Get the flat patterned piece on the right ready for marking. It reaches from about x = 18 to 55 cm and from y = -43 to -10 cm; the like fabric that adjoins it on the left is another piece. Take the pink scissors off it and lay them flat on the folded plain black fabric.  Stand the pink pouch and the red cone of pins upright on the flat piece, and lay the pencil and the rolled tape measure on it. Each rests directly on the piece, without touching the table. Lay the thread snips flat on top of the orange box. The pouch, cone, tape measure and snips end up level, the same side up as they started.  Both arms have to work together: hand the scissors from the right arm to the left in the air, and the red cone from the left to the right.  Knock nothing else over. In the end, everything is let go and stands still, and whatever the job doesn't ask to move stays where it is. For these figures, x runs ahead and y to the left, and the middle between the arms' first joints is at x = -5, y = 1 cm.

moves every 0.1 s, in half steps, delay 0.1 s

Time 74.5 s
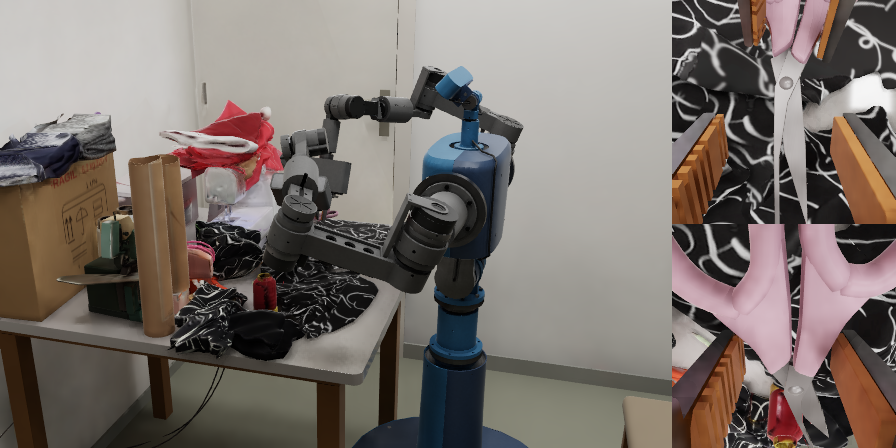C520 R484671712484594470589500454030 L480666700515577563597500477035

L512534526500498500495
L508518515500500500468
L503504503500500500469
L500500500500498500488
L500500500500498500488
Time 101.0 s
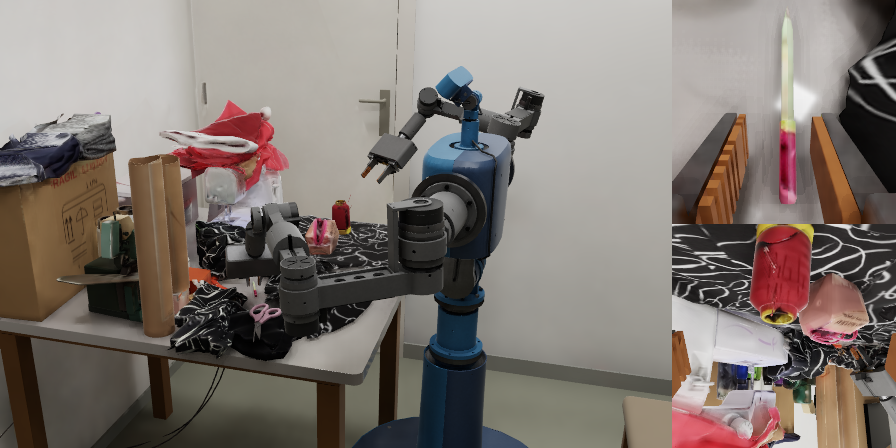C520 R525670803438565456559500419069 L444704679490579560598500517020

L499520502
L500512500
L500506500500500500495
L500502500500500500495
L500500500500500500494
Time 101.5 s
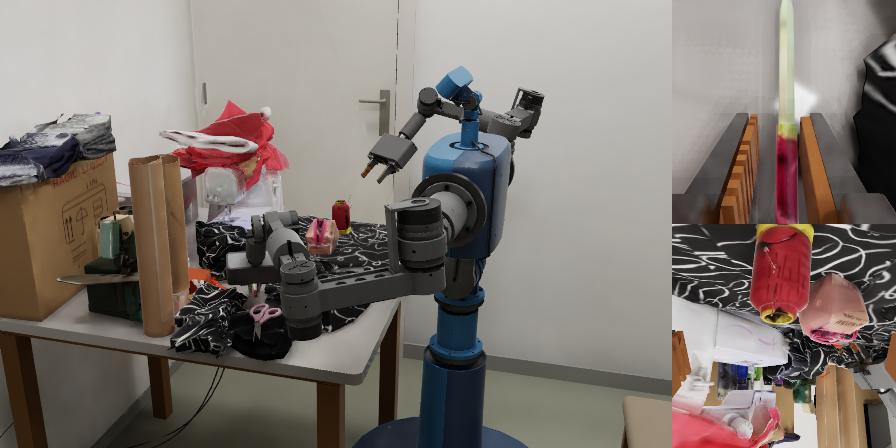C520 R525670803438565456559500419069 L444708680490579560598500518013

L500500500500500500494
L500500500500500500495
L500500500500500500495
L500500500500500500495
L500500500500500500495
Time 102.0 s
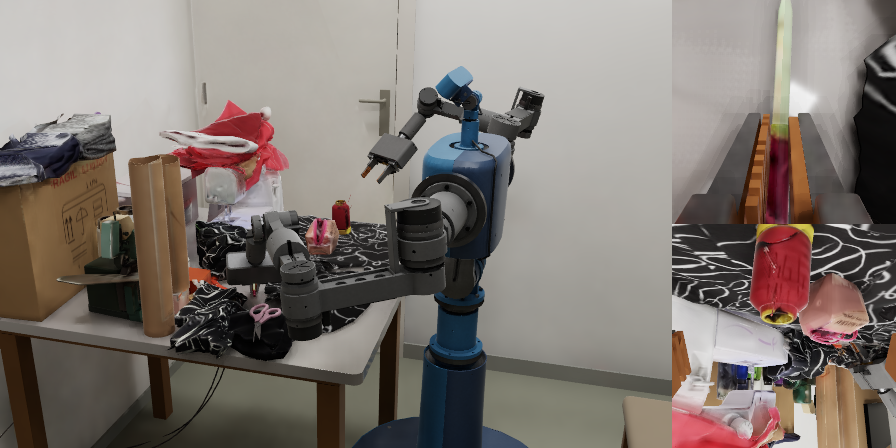C520 R525670803438565456559500419069 L444708680490579561598500518006

L500500500500500500505
hold
hold
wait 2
L500480500
L500460500
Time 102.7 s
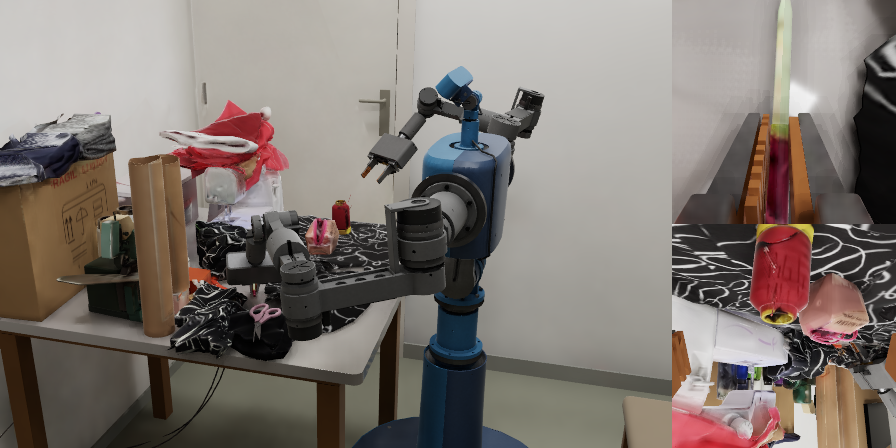C520 R525670803438565456559500419069 L444708680489579560598500518006

L507432502500502500500
L518414506500504500500
L548416519500510500500
L575424529500518500500
L596442540500520500500
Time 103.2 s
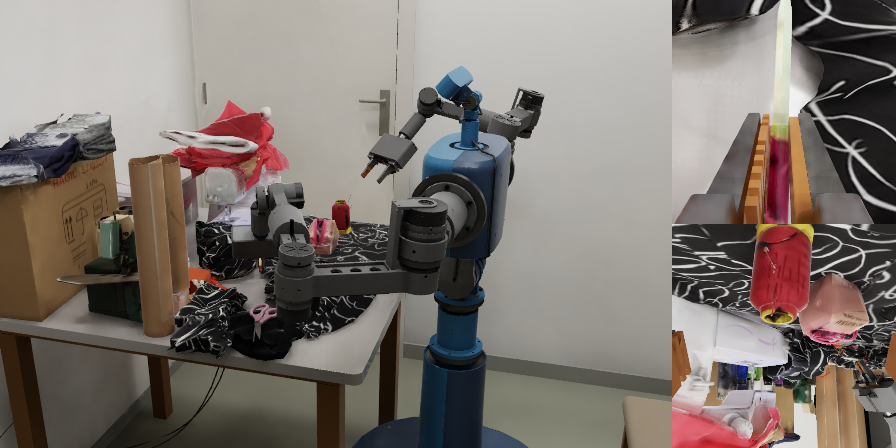C520 R525670803438565456559500419069 L451690682493579561599500512006

L611458549500522500500
L614478561500522500500
L610490570500518500500
L609500576500518502500
L608506579500518502500
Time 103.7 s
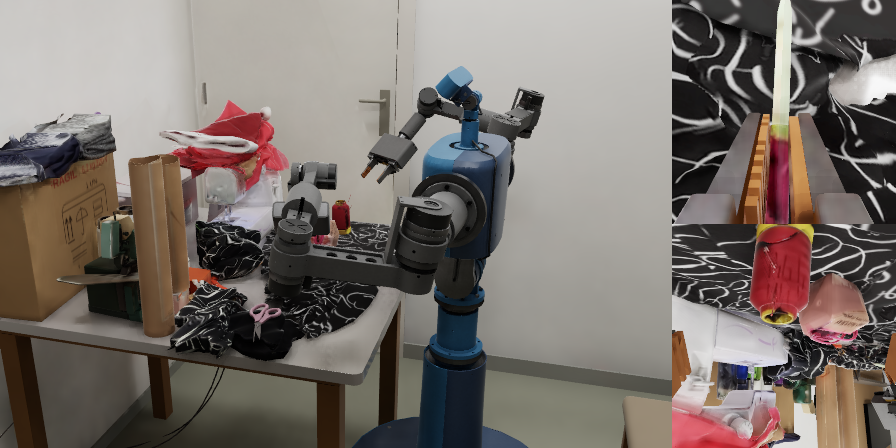C520 R525670803438565456559500419069 L480682698505579561600499494006

L605516583500516500500
L600522589500512500500
L587534596500508500500
L579546602500506500500
L567554599
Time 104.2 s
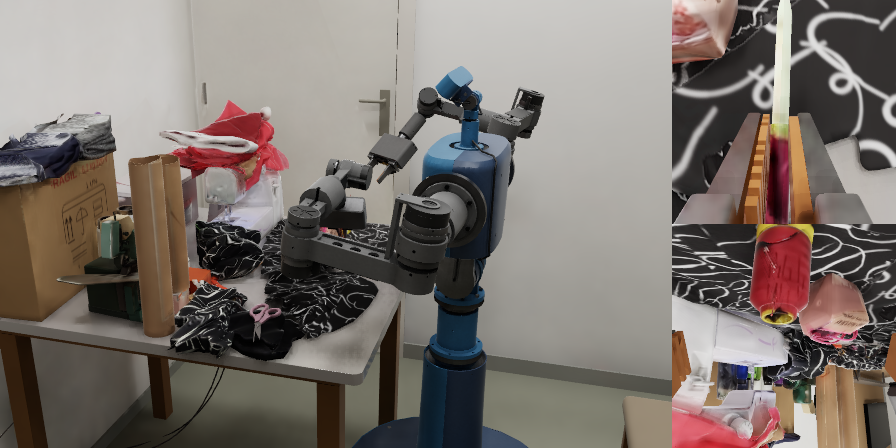C520 R525670803438565456559500419069 L504688722510579561599500483006

L560556594
L541562568
L528564540
L513550519
L508534506
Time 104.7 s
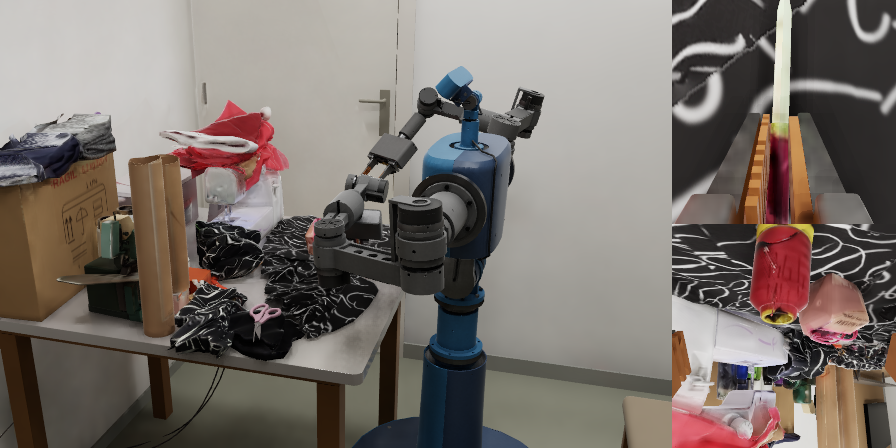C520 R525670803438565456559500419069 L514703740511579560599499483006

L502518501
L500508500
L500504500500500500515
L498502500500500500515
L498500500500500500505
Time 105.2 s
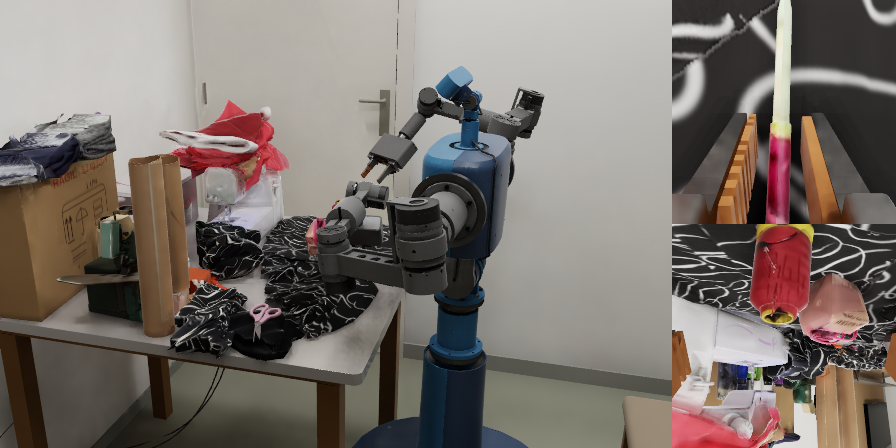C520 R525670803438565456559500419069 L515707740511579560598499483018

hold
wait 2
L500482498
L501462494
L500428490
L497402488
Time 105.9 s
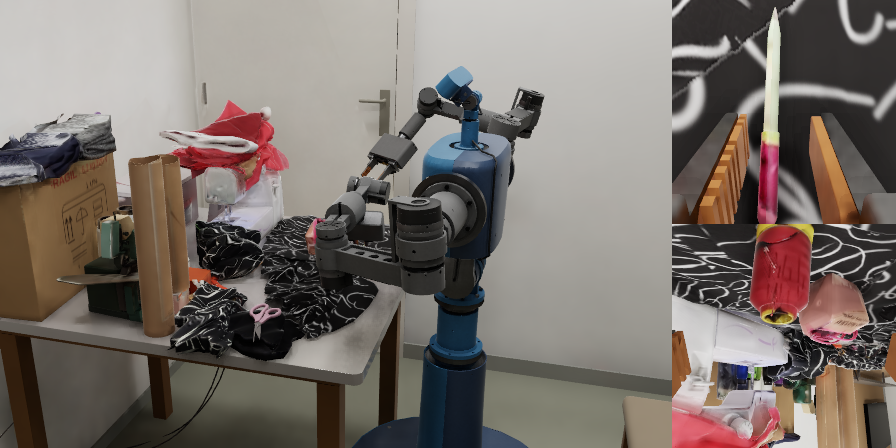C520 R525670803438565456559500419069 L516701740512579561598499482021

L482406476
L469420464
L438454441
L415482424
L401494413
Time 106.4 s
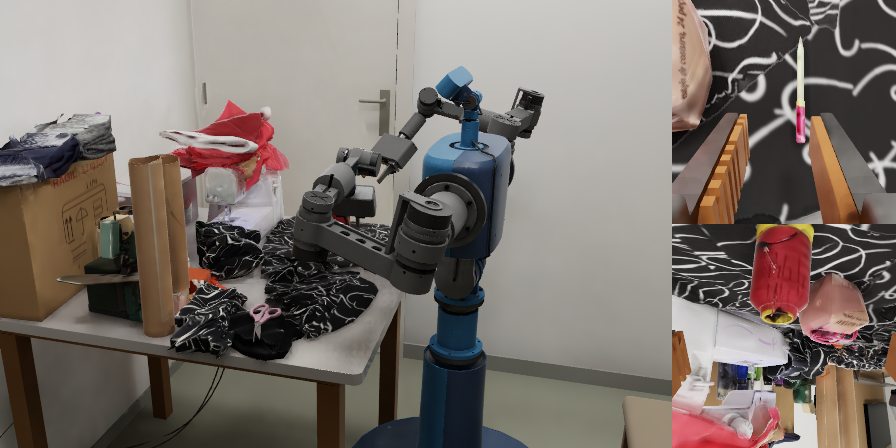C520 R525670803438565456559500419069 L507682729511579561598500482021

L398496410
L398496410
L397496408
L396498412498490499500
L395498415498484499500
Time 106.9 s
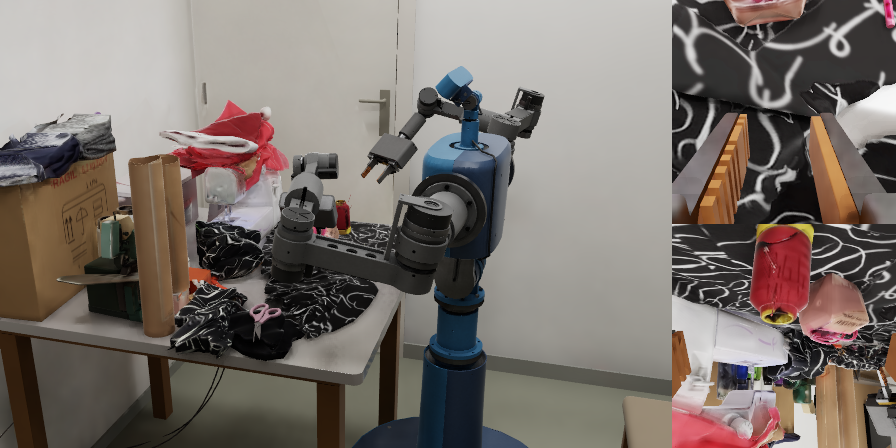C520 R525670803438565456559500419069 L480681706510579560599500483021

L397498422498476499505
L398498428496468499505
L403498441496460499507
L405498449496454499506
L409500454494450499508
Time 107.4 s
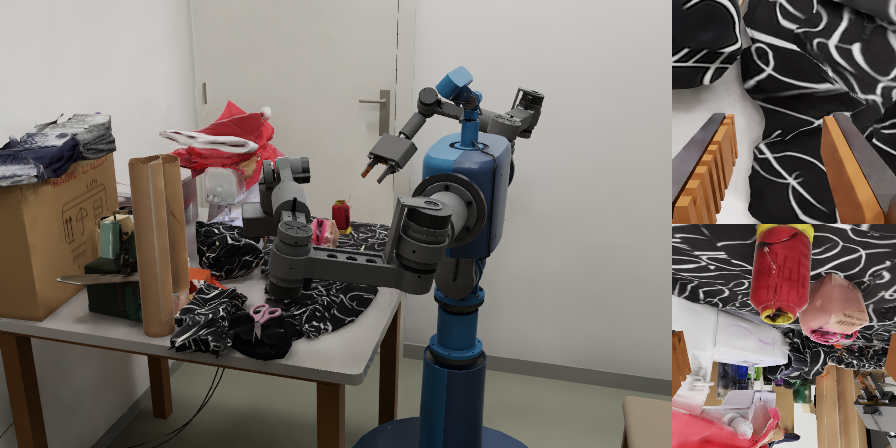C520 R525670803438565456559500419069 L454681688495581558599498512029

L412500460492448500507
L417500463492448500508
L419500462494450499506
L433518477496462501500
L444536491496472501500
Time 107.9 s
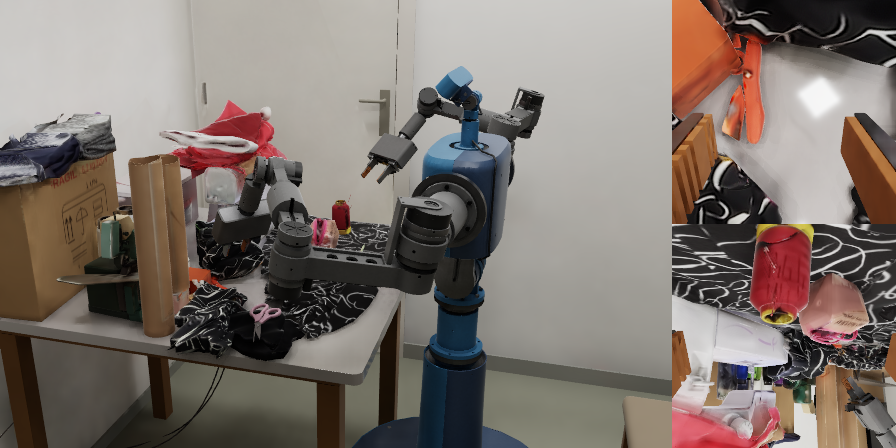C520 R525670803438565456559500419069 L431681677470584545583499556043

L466542504498486500500
L482542513
L492524508
L499506502
hold
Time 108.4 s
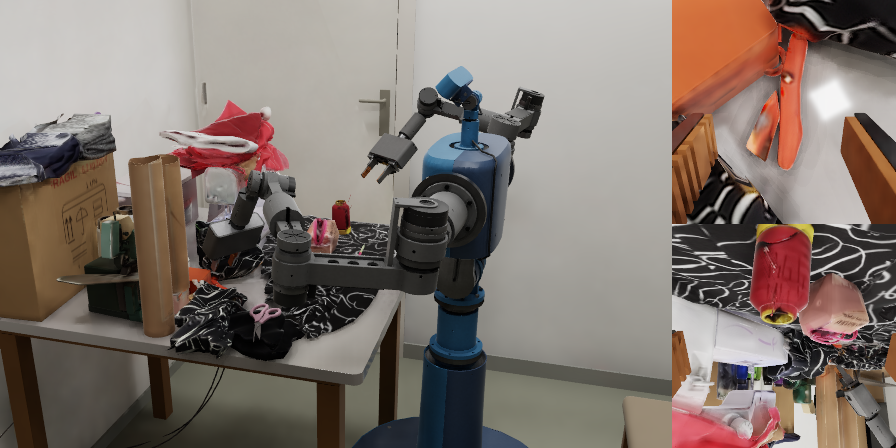C520 R525670803438565456559500419069 L425691677467585541577500564043

hold
hold
L497516503500500500490
L496532507498500499490
L492546510
L491552513
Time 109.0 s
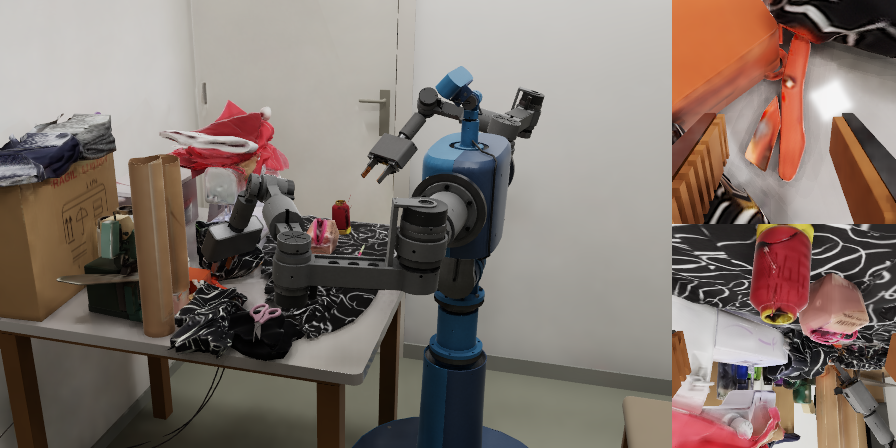C520 R525670803438565456559500419069 L424694679467585540577500564035

L489548515
L490544517
L491536515
L492530510
L494518508
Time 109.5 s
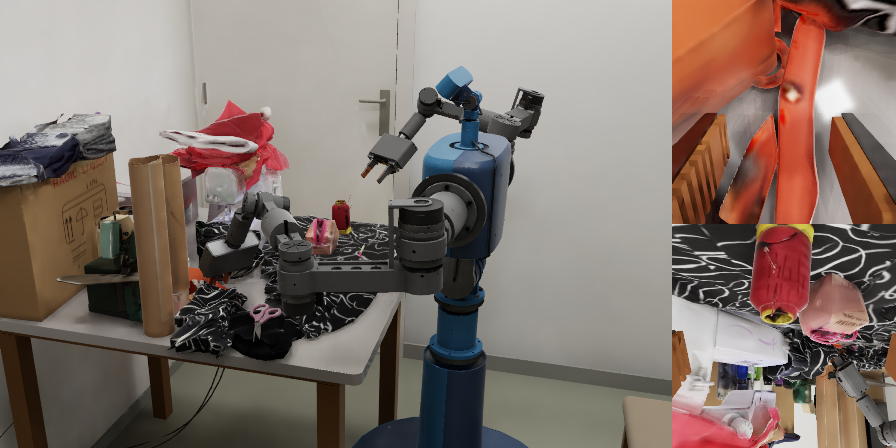C520 R525670803438565456559500419069 L421705682467585540577500564034

L497512505
L500506502500500500466
L500502500500500500466
L500500500500500500476
L500500500500500500476
